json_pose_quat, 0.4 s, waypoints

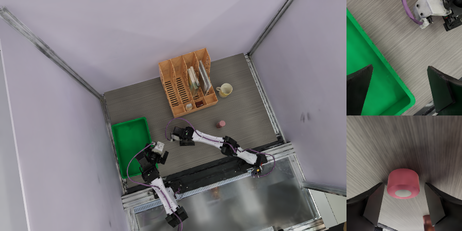R 282 46 13, -2 -1 -100, 97 -25 -1, 68. L 258 288 179, 58 -49 -65, -64 -77 1, 89. Camera 175 221 1534, 19 -6 -98, -30 -95 0
{"right": {"position": [0.282, 0.046, 0.013], "rotation": [0.001, 0.791, 0.611, -0.010], "gripper": 0.068}, "left": {"position": [0.258, 0.288, 0.179], "rotation": [0.145, 0.855, -0.311, 0.390], "gripper": 0.089}}

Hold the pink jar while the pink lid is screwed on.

{"right": {"position": [0.284, 0.050, 0.018], "rotation": [0.002, 0.792, 0.611, -0.008], "gripper": 0.027}}
